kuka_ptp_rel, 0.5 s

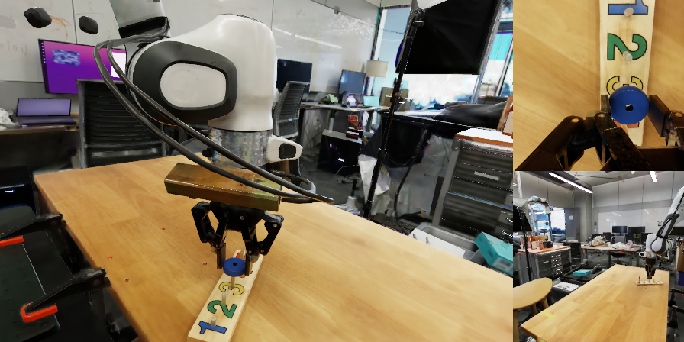R joints -43 14 14 -149 -12 163 -50, 390 -206 57, 1 -2 -100, -52 85 -2, 38. Camera 124 -507 340, 67 68 -31, 73 -68 8

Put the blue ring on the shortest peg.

PTP_REL {A1 -2.56, A2 -4.10, A3 0.29, A4 -2.28, A5 3.66, A6 -1.66, A7 -6.03}
GRIP(20.4)
